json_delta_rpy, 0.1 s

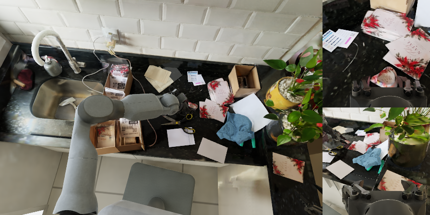R 283 -577 400, 70 39 -60, 46 -89 -3, 89. L 636 -85 198, 46 -45 -77, -69 -72 1, 64. Camera 173 0 1198, 38 9 -92, 22 -97 0

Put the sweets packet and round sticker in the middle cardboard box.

{"left": {"position": {"x": -0.8, "y": 3.4, "z": 8.2}, "rotation": {"roll": -0.6, "pitch": 0.6, "yaw": -0.1}, "grip": 0.52}}
